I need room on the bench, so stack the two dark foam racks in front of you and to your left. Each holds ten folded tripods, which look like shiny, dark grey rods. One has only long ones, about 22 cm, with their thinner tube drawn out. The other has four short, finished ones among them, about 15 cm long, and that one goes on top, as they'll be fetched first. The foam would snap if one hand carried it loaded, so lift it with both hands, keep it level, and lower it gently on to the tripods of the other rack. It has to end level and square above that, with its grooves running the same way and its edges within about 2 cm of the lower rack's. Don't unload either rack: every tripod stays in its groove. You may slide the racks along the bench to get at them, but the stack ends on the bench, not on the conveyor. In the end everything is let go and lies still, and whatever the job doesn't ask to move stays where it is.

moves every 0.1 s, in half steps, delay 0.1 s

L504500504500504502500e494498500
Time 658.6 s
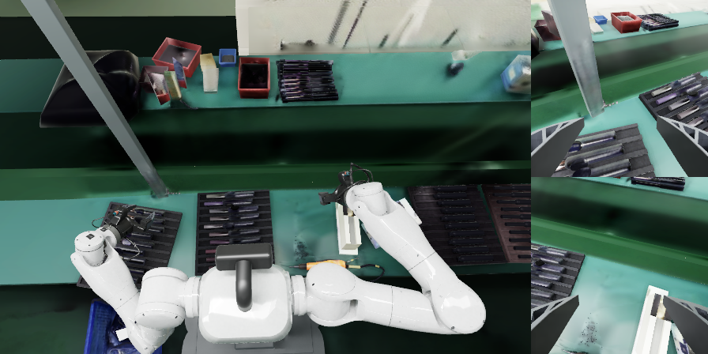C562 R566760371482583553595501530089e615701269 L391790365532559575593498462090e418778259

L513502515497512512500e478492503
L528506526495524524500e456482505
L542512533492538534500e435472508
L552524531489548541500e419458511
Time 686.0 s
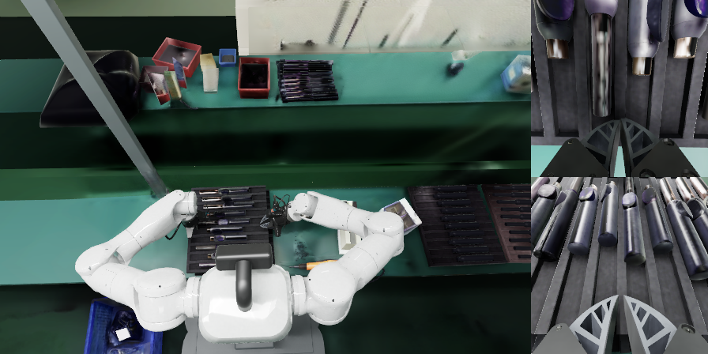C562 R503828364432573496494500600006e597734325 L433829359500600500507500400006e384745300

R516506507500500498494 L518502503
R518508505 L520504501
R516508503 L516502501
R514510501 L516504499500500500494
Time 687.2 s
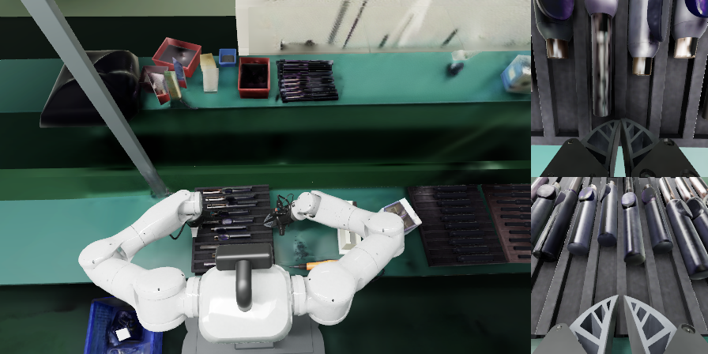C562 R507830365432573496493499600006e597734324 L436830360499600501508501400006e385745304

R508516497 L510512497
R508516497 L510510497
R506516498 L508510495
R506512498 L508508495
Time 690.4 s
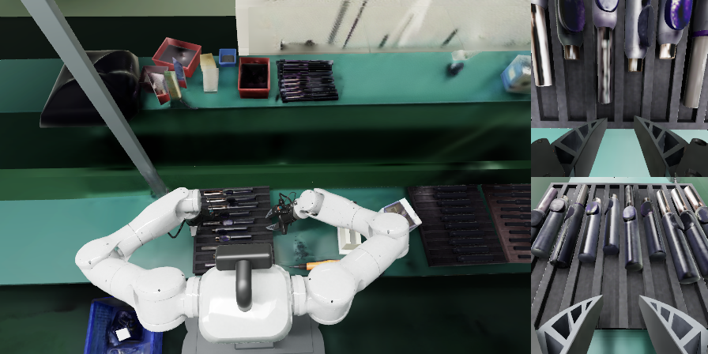C562 R509825365432573495492500600047e599731323 L437825360500600500508500400048e384742304

R512470505 L494472504e490472507
R512470505502502500523 L492472505502500502523
R514472505502502500523 L492472503502500502523
R516472503500502500514 L492472499500500500513
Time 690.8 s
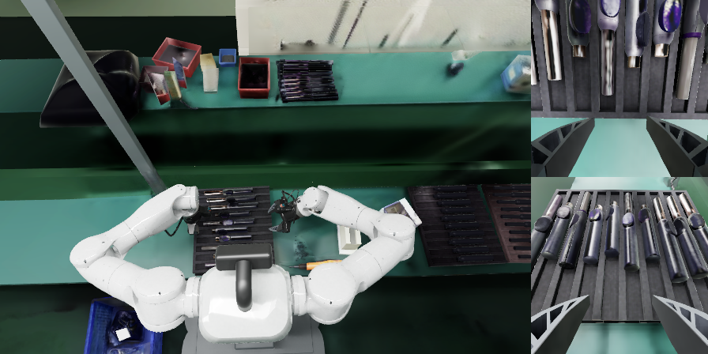C562 R512819365432573495492500600073e602729321 L436819360500600500508500400073e382738304

R516472505 L492474501
R510482505 L496484502
R504492504 L500494502e496486502
Le498488504
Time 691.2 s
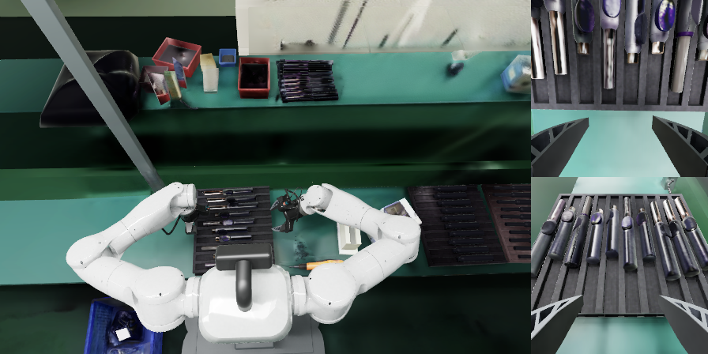C562 R514816365432573495493500600080e604727319 L434816360500600499508499400080e381736304

hold
hold
hold
hold
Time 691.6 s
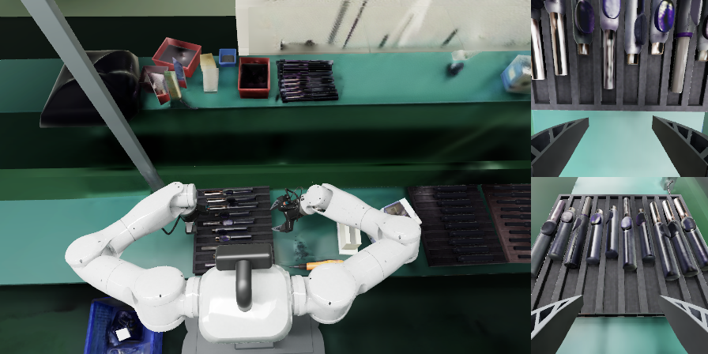C562 R514815365432573495493500600080e604727319 L434815360500600499508499400080e381735305

hold
hold
hold
hold
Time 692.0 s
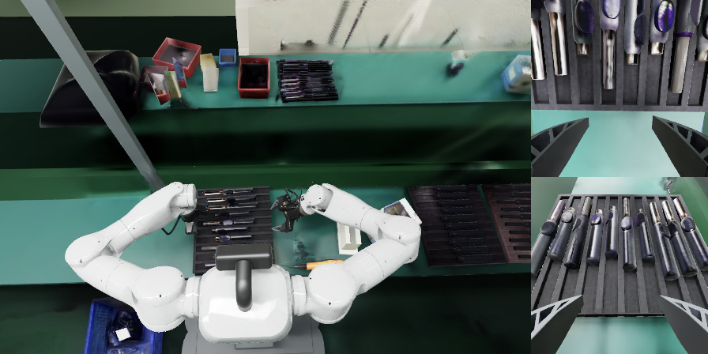C562 R514815365432573495493500600080e604727319 L434815360500600499508499400080e381735305

hold
hold
hold
hold
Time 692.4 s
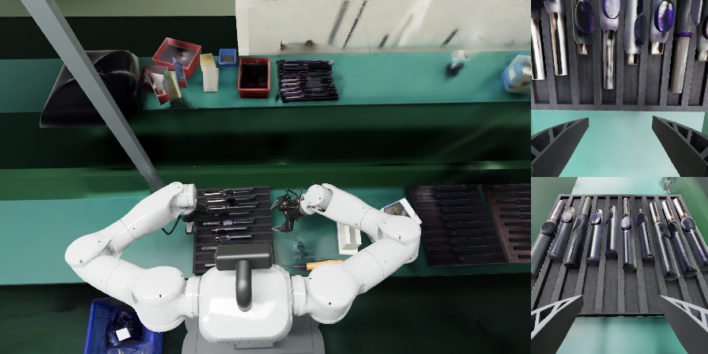C562 R514815365432573495493500600080e604727319 L434815360500600500508500400080e381735305

hold
hold
hold
hold
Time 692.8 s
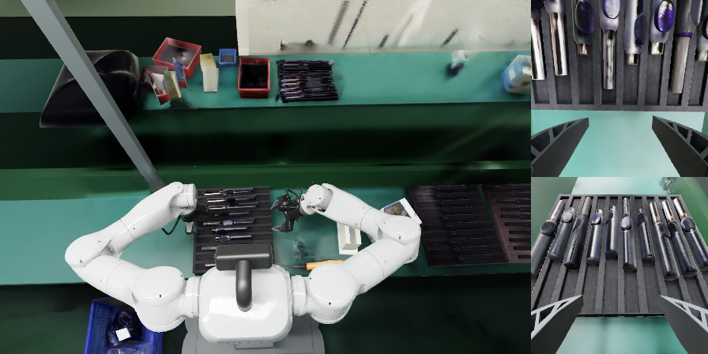C562 R514815365432573495493500600080e604727319 L434815360500600500508500400080e381735305

done
